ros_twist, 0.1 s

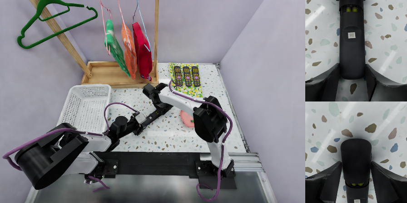R 336 -34 28, 27 -34 -90, -78 -62 0, 50. L 238 86 19, 54 -71 -45, -79 -61 1, 46. Camera 29 26 703, 47 0 -88, 1 -100 0

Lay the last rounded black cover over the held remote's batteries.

right_twist: {linear: {x: -0.001, y: 0.004, z: 0.004}, angular: {x: 0.00, y: 0.00, z: 0.00}}
right_gripper: {position: 0.008}
left_twist: {linear: {x: 0.000, y: 0.000, z: 0.000}, angular: {x: 0.00, y: 0.00, z: 0.00}}
left_gripper: {position: 0.000}
